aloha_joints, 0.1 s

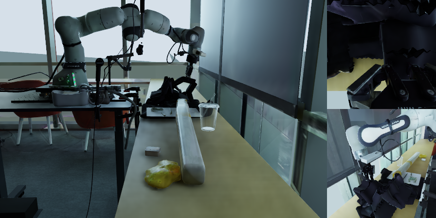R joints -10 77 62 -56 -56 95 37, 670 255 170, -23 -1 -97, -2 100 -1, 31. Camera 512 -1566 365, 0 98 -22, 100 0 0
[-0.170, 1.352, 1.075, -0.985, -0.973, 1.658, 0.651, 0.34]

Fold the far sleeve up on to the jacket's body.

[-0.149, 1.386, 1.067, -0.936, -0.955, 1.644, 0.633, 0.00]
